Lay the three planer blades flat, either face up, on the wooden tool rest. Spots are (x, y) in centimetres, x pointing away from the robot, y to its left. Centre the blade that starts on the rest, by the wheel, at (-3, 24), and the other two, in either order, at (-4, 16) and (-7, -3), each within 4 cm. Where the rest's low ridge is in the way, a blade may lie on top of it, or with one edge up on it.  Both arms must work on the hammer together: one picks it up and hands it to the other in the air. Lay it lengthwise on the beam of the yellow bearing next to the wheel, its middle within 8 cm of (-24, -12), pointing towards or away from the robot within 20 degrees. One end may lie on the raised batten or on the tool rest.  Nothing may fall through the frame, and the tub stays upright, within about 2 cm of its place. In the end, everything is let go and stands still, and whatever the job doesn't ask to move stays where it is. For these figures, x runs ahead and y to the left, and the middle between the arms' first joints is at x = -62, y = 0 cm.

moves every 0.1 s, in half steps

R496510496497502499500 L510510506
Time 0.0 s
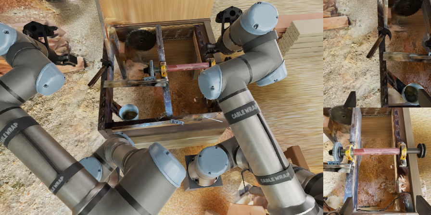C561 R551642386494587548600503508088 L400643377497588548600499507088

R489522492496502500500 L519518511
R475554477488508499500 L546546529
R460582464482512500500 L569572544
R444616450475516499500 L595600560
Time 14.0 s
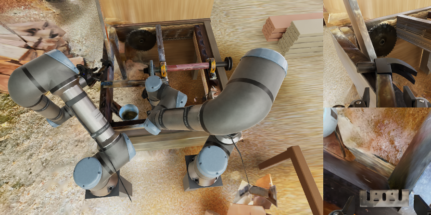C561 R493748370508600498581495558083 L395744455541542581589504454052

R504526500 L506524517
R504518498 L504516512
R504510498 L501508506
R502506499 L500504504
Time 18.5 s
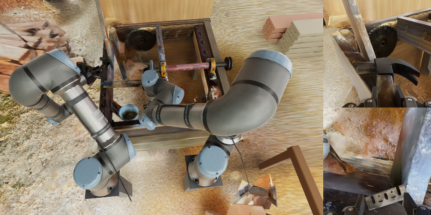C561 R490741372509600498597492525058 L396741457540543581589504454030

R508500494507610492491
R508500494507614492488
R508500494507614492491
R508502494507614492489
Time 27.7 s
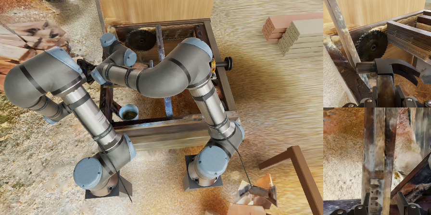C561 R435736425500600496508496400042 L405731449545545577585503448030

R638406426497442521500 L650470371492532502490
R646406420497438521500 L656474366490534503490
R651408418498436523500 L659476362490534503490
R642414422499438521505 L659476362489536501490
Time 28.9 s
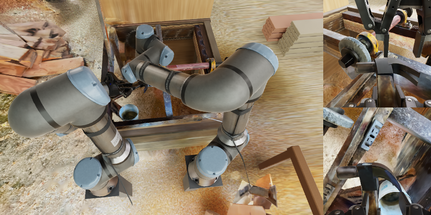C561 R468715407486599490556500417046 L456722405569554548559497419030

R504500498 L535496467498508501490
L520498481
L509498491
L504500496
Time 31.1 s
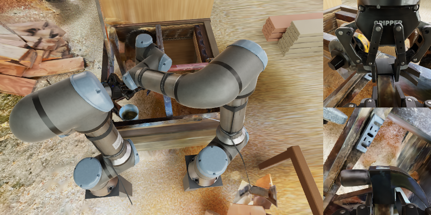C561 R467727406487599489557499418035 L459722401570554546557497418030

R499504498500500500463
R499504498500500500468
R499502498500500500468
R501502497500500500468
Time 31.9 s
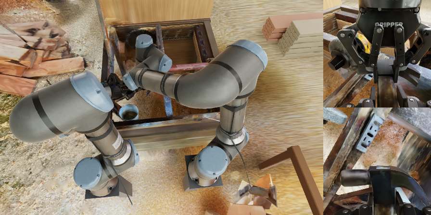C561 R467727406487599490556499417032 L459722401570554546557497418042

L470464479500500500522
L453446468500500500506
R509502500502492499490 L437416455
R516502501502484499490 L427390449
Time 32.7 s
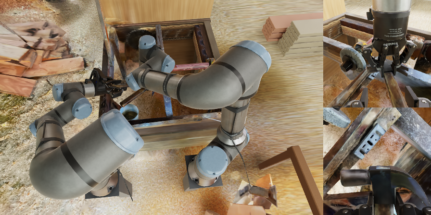C561 R475729406491599491573500431032 L446701393570554546557497418056

R626518502515402495490 L478448478
R631520503517396494490 L487470487
R631524502517392494490 L494486492
R627526503517392494490 L497494495
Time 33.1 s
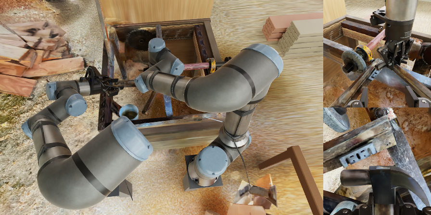C561 R490731406496600495595502468032 L444696392570554546557497418056

R609542503515408495490
R593558503512426496490
R566568503508450498490
R543574501506470499490
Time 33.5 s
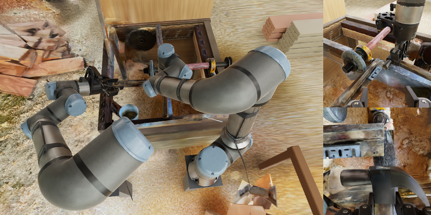C561 R501737406499600499600501500032 L444696391570554546557497418056

R525568501502484499490
R513558500502494499490
R507540501
R503524501
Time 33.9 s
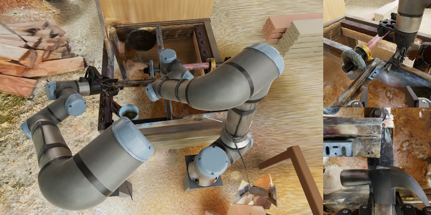C561 R503744406499600500600501505032 L444696391570554546557497418056

R503514501
R501508502
R501504502
hold
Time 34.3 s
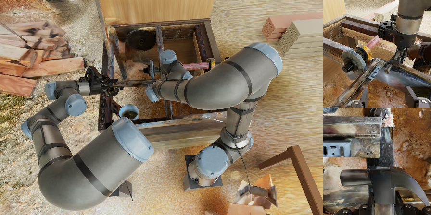C561 R504745406499600500600501505032 L444696391570554546557497418056

hold
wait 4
R500500500500500500516
R500500500500498500516
R500500500500498500516
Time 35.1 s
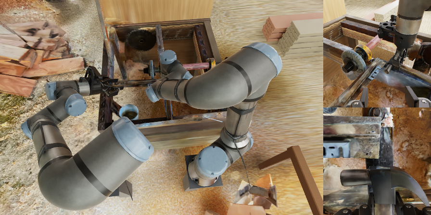C561 R504745406499600500600501505032 L444696391570554546557497418056

R500500500500498500516
R500484500500500500516
R500470500
R512430492
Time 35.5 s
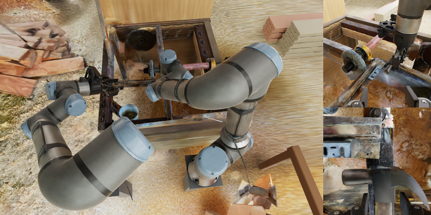C561 R504744406499600500600501505048 L444696391570554546557497418056

R524396486
R543370474
R556354465
R555372466
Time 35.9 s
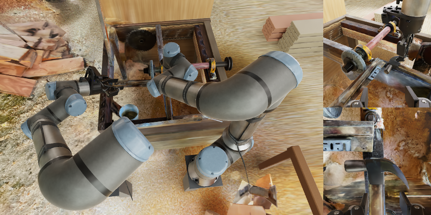C561 R508730404499600500600501505048 L444696391570554546557497418056

R549394469
R533430477
R521458485
R512478492
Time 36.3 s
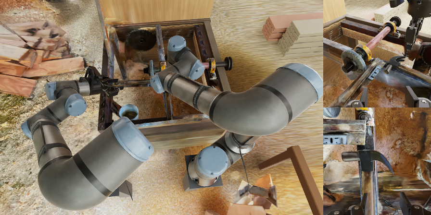C561 R512720401499600500600501505048 L444696391570554546557497418056

R506488495
R503494496
hold
hold
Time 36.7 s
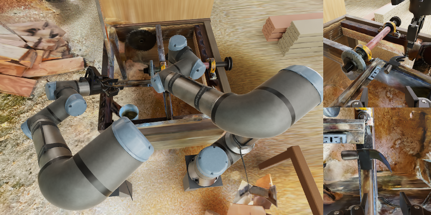C561 R513719401499600500600501505048 L444696391570554546557497418056

hold
hold
hold
hold
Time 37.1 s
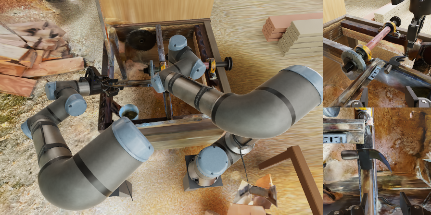C561 R513719401499600500600501505048 L444696391570554546557497418056

hold
hold
hold
hold
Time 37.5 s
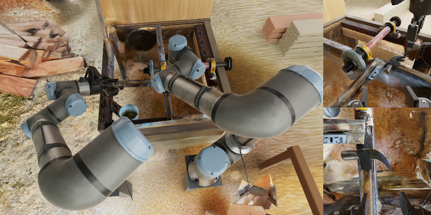C561 R513719401499600500600501505048 L444696391570554546557497418056

hold
hold
hold
hold
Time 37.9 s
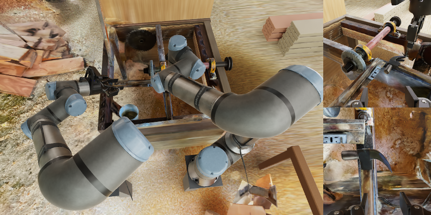C561 R513719401499600500600501505048 L444696391570554546557497418056

done
